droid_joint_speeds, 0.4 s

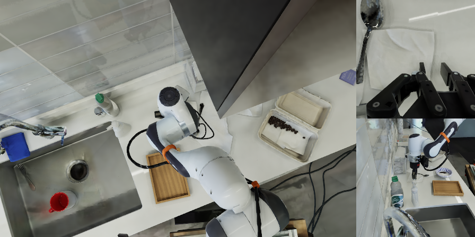R joints 18 32 5 -100 -3 133 21, 614 251 36, 0 0 -100, -4 100 0, 32. Camera 385 239 1285, 17 -1 -99, -10 -100 0

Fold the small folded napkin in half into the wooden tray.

[0.00, 0.05, 0.00, 0.00, 0.00, 0.04, 0.00, 0.64]
